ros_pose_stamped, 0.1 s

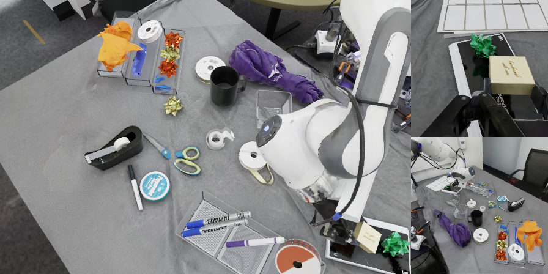R 565 195 83, -21 77 -61, 96 27 1, 49. Camera 902 52 777, -31 -34 -89, -74 67 0
pose: {position: {x: 0.5652, y: 0.1953, z: 0.0826}, orientation: {x: -0.541, y: -0.715, z: -0.270, w: 0.351}}
gripper: {position: 0.0493}

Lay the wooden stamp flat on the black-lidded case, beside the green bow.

pose: {position: {x: 0.5685, y: 0.1951, z: 0.0801}, orientation: {x: -0.542, y: -0.707, z: -0.275, w: 0.361}}
gripper: {position: 0.0088}
